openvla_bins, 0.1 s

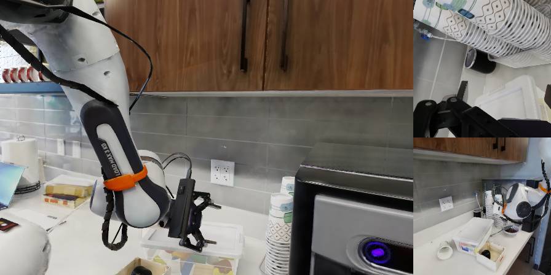R 32 247 695, 83 34 44, -14 89 -42, 89. Camera 545, 3 -99 -11

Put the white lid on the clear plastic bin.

128 128 128 128 128 128 255
